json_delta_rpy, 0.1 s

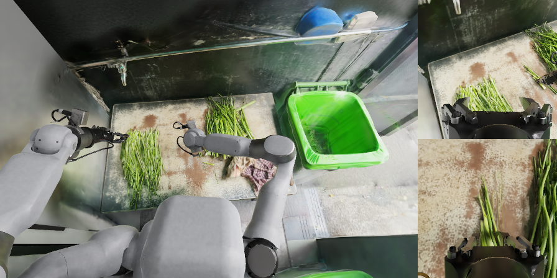R 527 52 12, 34 10 -94, 29 -96 0, 32. L 412 326 337, 52 -16 -84, -26 -97 3, 88. Camera 54 -50 1112, 41 1 -91, 6 -100 1

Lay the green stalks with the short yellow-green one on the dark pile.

{"right": {"position": {"x": 0.3, "y": -0.2, "z": 2.0}, "grip": 0.24}}
